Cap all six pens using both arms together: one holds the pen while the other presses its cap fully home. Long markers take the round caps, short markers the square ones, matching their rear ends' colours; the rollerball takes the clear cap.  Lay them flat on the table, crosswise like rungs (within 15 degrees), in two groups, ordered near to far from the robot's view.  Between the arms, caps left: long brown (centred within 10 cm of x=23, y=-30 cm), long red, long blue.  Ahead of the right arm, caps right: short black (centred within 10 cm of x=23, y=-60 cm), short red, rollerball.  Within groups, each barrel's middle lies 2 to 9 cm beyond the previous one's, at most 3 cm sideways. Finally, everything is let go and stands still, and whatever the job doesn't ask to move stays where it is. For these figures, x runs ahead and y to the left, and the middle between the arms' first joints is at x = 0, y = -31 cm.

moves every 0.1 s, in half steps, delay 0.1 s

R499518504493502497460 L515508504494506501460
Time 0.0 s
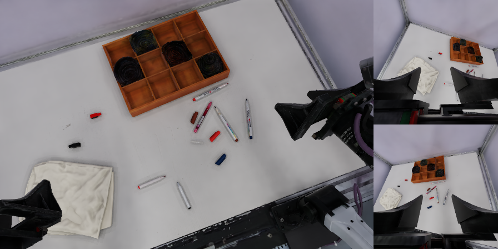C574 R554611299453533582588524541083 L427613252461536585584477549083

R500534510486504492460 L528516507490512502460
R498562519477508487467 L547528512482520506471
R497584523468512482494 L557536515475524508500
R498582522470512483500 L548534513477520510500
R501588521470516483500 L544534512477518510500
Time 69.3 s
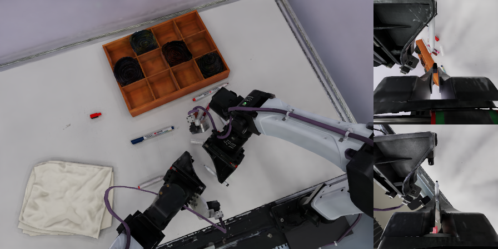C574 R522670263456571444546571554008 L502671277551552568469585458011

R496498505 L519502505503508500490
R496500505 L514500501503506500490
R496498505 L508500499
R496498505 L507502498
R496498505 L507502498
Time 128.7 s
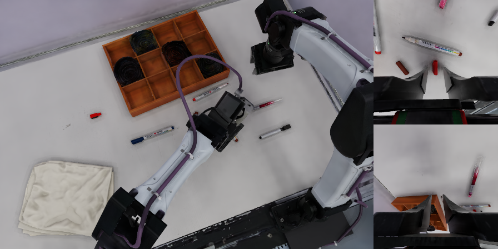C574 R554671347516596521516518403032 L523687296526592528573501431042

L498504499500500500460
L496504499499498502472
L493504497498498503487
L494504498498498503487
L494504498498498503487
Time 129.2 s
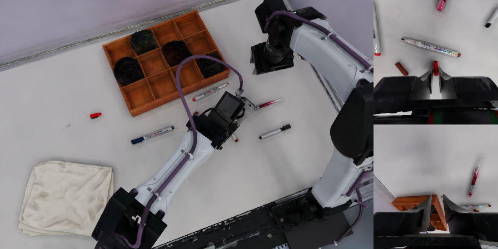C574 R554671347516596521516518403032 L524687296527592528572500431013

L494504498
L494504498
L494504498
L494504498
L494488498
L494472498
R485498490500494500500 L495442496
R467496481500490500500 L498414499
R444498471500484500500 L496410492495504491490
R420498459500476500500 L491416483490506484490
R423498459500476500500 L486432476487508482490
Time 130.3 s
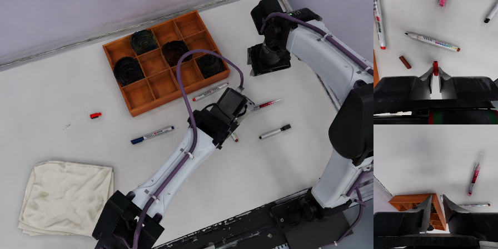C574 R551671346516596521520518404032 L522683294523594524573500431013

R424498460502478501500 L481428467484510472490
R426502461503478502500 L475424464482512465490
R435502466503480502500 L479420465485512465490
R428506465503478502500 L483418466487514459490
R424510467505478504500 L487424459485514455490
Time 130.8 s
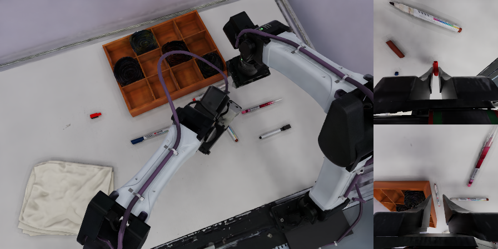C574 R536674338513597522534516408032 L514681287529595509572484432013

R433514469505480504500 L489432456487514456490
R440520470503482502500 L487432456487514449490
R446524475502484501500 L483432453486512440490
R464518484502490501500 L480432448487510433490
R478516490500494500500 L479430453489508430490
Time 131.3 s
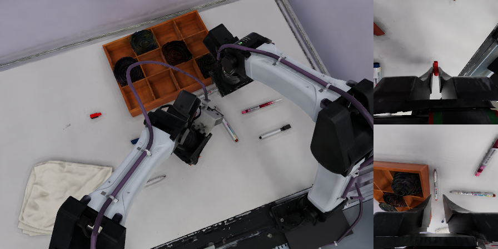C574 R525676333509596525545518412032 L506680275545589491567460437013

R489508494 L484432456495506427490
R495504496 L487434456497506423490
R495504496 L487438456501502422490
R495504496 L489438463507500424490
R495504496 L501438480513500436490
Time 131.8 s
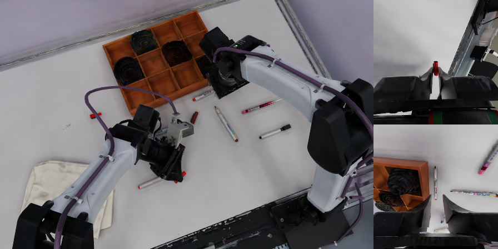C574 R523677332509596525546518413032 L496680263570569481553432449013

R497504495 L505436491517500440490
R498504496 L508438496521500445490
L503442493518498448490
L500444497516496454490
L503444502518496458490
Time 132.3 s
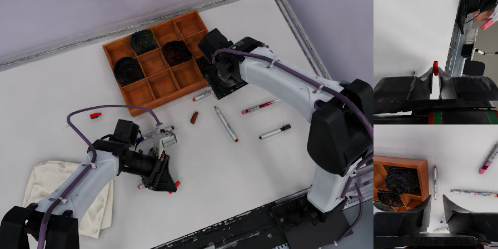C574 R523677332509596525546518413032 L492679257584552483540421453013

L505444504518498461490
L505446504520498462490
L502446504519496464490
L500450503519496464490
L504448508519496469490
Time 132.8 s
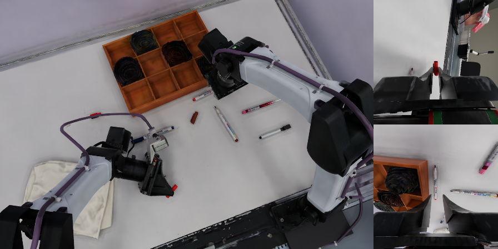C574 R523677332509596525546519413032 L490679254589543485533417455013

L507448513520498472490
L510448516519500477490
L510448516520500478490
L510448516517500478490
L510448516516498480490
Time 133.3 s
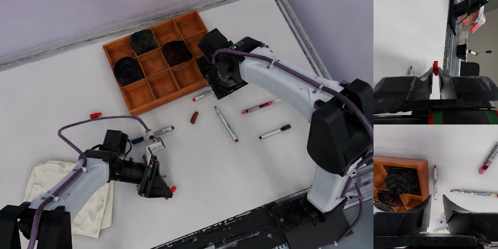C574 R523677332509596525546518413032 L490679254591540486530416454013

L509454515515498481490
L507466511510498485490
L505482504504500488490
L503496500
hold
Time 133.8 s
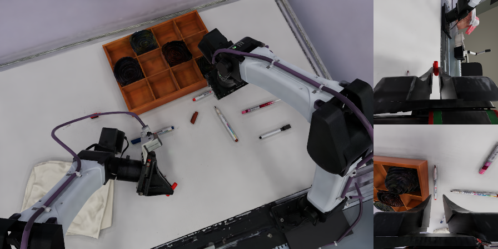C574 R523677332509596525546518413032 L491672256594533490523418447013

L500504497
L500506497
L498506499
L498506499
L498506499
L498506499
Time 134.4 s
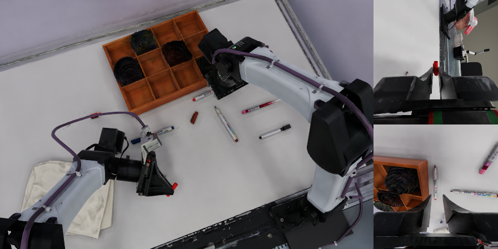C574 R523677332509596525546518413032 L491672255594531490522418447013

L499504502
hold
hold
hold
hold
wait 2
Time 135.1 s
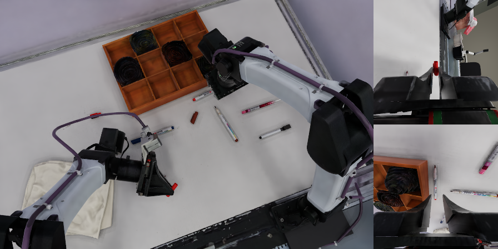C574 R523677332509596525546518413032 L491672255594531489522417448013

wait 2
R497508500
R493518502
R490528502
R489532504
R489526504
R488520506
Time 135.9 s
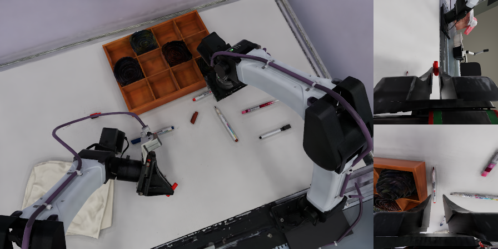C574 R523682331510597524546517413032 L491672255594531489522417448013

R487514507
R489510507
R491512505
R492514504
R492510504
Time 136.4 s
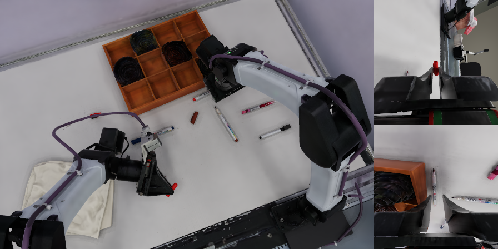C574 R522685332510597524546517413032 L491672255594532489522417448013

R492510504
R492508504
R492504504
R493502502
R493500502
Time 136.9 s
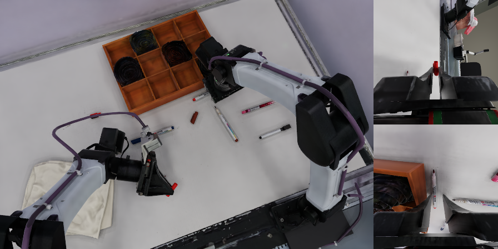C574 R522687332509597524546517413032 L491673255594532489522417448013

R494500501
R494500501
R493500502
R494502501
R494500501
R493500502
R494500501
R494500501
R494500501
R494500501
R494502501502500501468
R494506501502500501468
R494506501502500501480
R497508500500500500492
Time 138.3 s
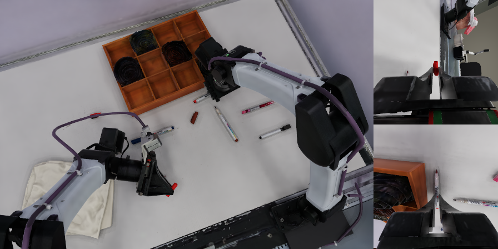C574 R521687333509596525546518413009 L491673255594532489522417448013

R498508499500500500492
R500508497500500500492
R502492494
R505476491
R507448485
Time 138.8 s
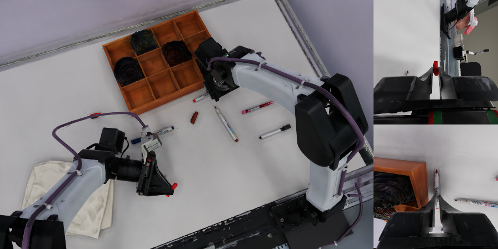C574 R521687333509596526546520413009 L491673255594532489522417448013

R508420481498498499492
R501412473500484497492
R493406471504472498492
R481414472511458499492
R477426471512448497492
R481442467512442494492
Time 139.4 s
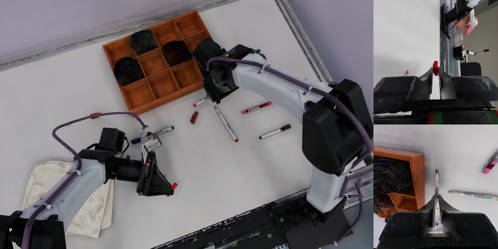C574 R520681328509596526555517418009 L491673255594532489522417448013

R486456466512440492492
R485460470513438493492
R483456476516438493492
R481452479518438494492
R479450481519438495492
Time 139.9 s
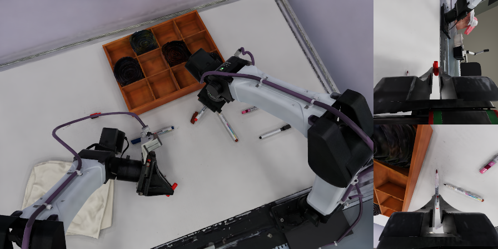C574 R517680320506595530580513442009 L491673255594532489522417448013

R482450481519438495492
R484452482519438495492
R483452483521438493492
R483454483522438495492
R481454485522440495492
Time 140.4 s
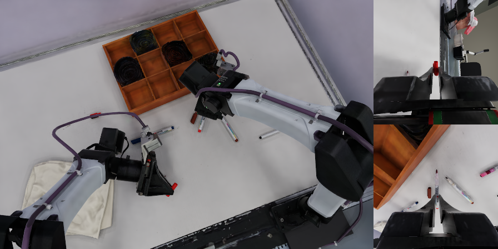C574 R515679314501593536596509473009 L491673255594532489522417448013

R484454485522440495492
R483452489523440493492
R485454490525440494492
R486454499521456499492
R484456500521458499492
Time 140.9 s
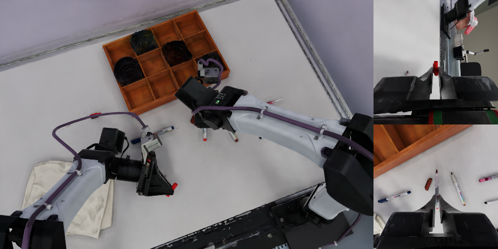C574 R514678308495591541600502507009 L491673255594532489522417448013

R485456503520462501492
R484458500518462499492
R485456496520460498492
R484454498521458499492
R484454498521460499492
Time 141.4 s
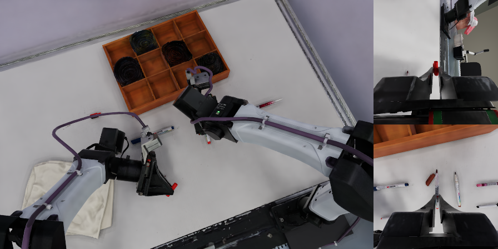C574 R513678305491589544596496528009 L491673255594532489522417448013

R485456503517470504492
R484456510515480507492
R486460514512488507492
R489460514511492509492
R487460513511494509492
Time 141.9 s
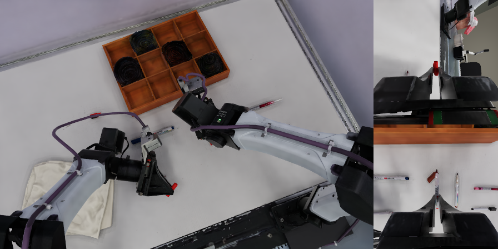C574 R513677303488588546591492540009 L491673255594532489522417448013

R487460513510494510492
R488464511508496509492
R491474508505498507492
R495490503
hold
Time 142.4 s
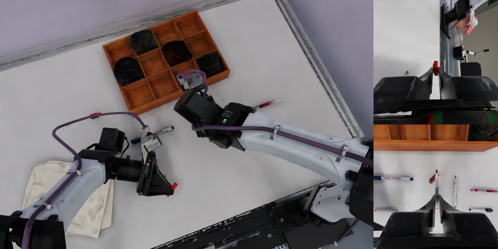C574 R512672305483585549591494542009 L491673255594532489522417448013

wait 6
R497500495505486497492
R496500486510470490492
R495500478514458486492
R498500470518450484492
R504498470521448481492
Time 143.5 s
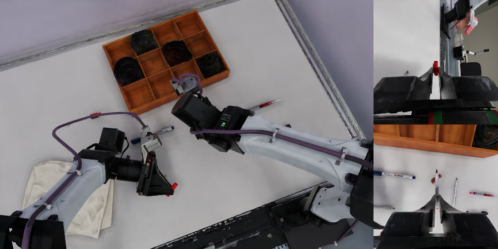C574 R510672303480584550584489552009 L491673256594532489522417448013

R504494475522448482492
R502492478524448483492
R502494478525448482492
R503494480525448482492
R502494478527448483492
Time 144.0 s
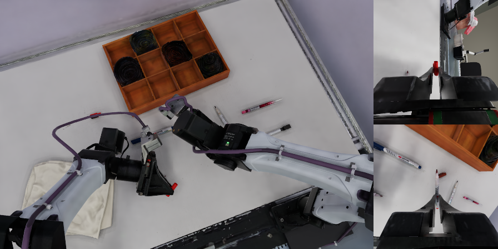C574 R509671298473581552563474573009 L491673256594532489522417448013

R501494480527448483492
R501494480529450483492
R498492480529450483492
R498492480529450483492
R498492480529450483492
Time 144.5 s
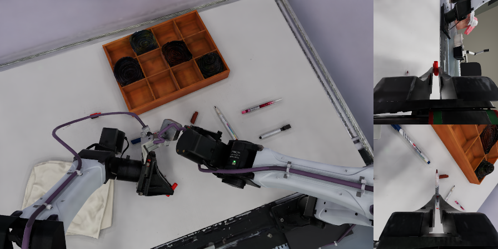C574 R509670294464576554534457583009 L491673256594532489522417448013

R499492482531452484492
R499492479531452484492
R499492479531452484492
R496490479534452483492
R496490479534452483492
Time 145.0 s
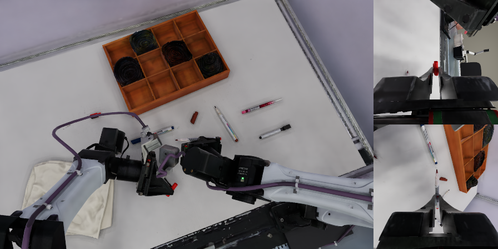C574 R508669289456571555504441580009 L491673256594532489522417448013

R496490479534452483492
R497490478534454483492
R497490478535454485492
R497490475535454485492
R497490475537456486492
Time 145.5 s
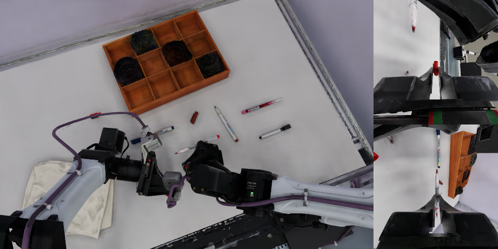C574 R507667284448566554476428565009 L491673256594532489522417448013

R497490475537456486492
R498490473538456487492
R499490476536458488492
R499490482529468493492
R498490483526474493492
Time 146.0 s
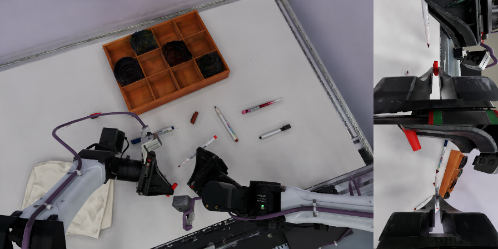C574 R507666279440560552455420540009 L491673256594532489522417448013

R498494483525476494492
R501498480525474492492
R504500485519480495492
R504498485518480497492
R502498484518480497492
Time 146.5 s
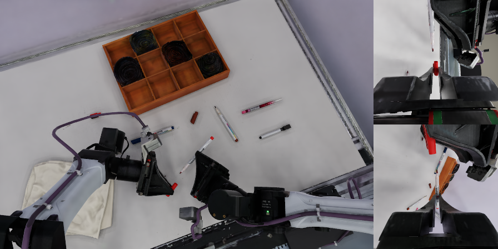C574 R506665277435557551446419522009 L491673256594532489522417448013

R503500487512484497492
R505502491508490499492
R504502495504494501492
R507504495
R507506495
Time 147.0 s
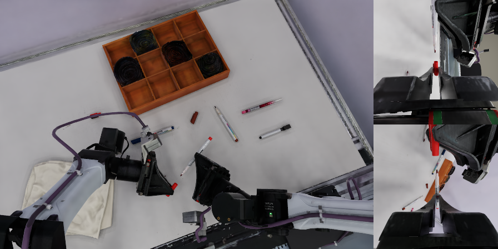C574 R506664275433554551444418513009 L491673256594532489522417448013

R507508495
R507506495
R501504496
hold
hold
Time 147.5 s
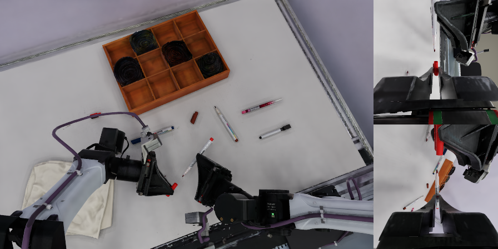C574 R507665275432554550444418512009 L491673256594532489522417448013

hold
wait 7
L505498504
L507498508
L510496513
L513494516
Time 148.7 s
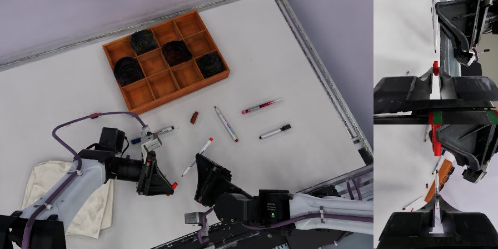C574 R507664275432553550444418512009 L491673256594532490522418447013

L513496516
L514496511
L518496509
L518494509
L517494508
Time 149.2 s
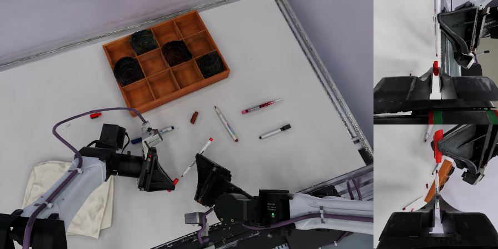C574 R506664275432553550444418512009 L492672259594532491523418448013

L513494506
L510498503
L508498499
L508498499
L508498499
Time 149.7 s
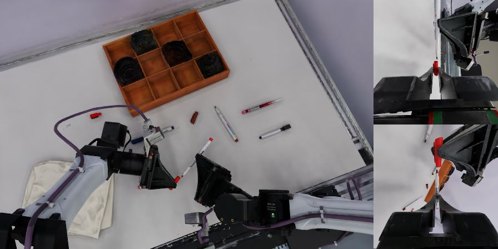C574 R506664275432553550444418512009 L493671260594532491523418448013

L510498498
L507498498
L504500498
hold
hold
hold
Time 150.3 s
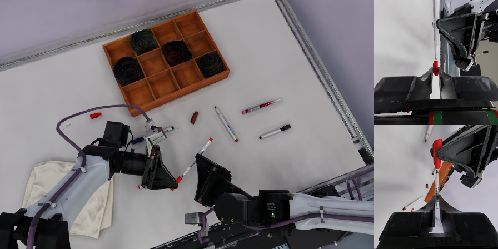C574 R506664275432553550444418512009 L494671260594532490522417448013

L502500501
L503502500
L504500501
L504500501
L504500501
L505498504
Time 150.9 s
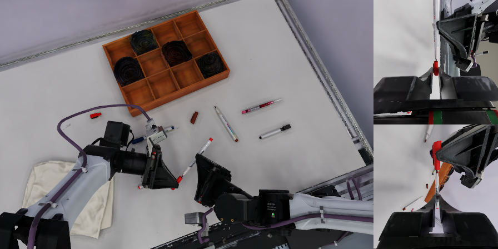C574 R506664275432553550444418512009 L494671260594532490522417448013

L505498504
L505498507
L505498507
L505498507
L503498505
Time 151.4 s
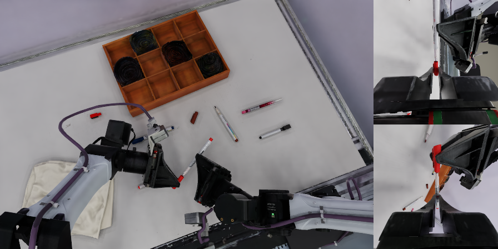C574 R506664275432553550444418512009 L495671261594532490522417449013

hold
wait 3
L503500502
L503498505
L507496511
L510494513
